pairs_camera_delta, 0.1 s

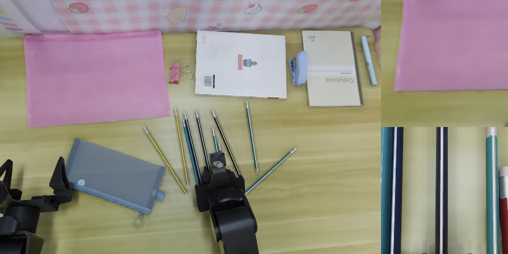R 49 103 606, -17 -43 88, 98 -19 9, 21. L -317 76 521, -8 -85 53, 100 -5 8, 99. Camera 624, 6 -18 -98

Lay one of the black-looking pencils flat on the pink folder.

R: position x=+0 y=+2 z=+5 rotation rx=-0.5 ry=-0.2 rz=-0.1 grip=-1
